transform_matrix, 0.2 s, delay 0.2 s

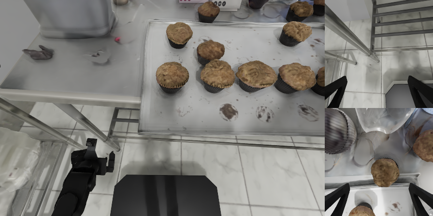R 756 -434 112, 35 -2 -94, -9 -100 -1, 97. L 350 278 -299, 67 10 -73, -3 -99 -16, 99. Base. Camera 220 24 298, 50 0 -87, 1 -100 0
right matrix: 0.932 -0.087 0.351 0.756 -0.085 -0.996 -0.020 -0.434 0.352 -0.011 -0.936 0.112; gripper: 0.097
left matrix: 0.741 -0.032 0.671 0.350 -0.132 -0.986 0.098 0.278 0.659 -0.161 -0.735 -0.299; gripper: 0.099
base: 0.000 0.000 0.000

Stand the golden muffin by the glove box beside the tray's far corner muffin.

right matrix: 0.932 -0.084 0.352 0.763 -0.082 -0.996 -0.020 -0.443 0.352 -0.011 -0.936 0.111
left matrix: 0.741 -0.033 0.671 0.350 -0.132 -0.986 0.097 0.278 0.659 -0.161 -0.735 -0.300
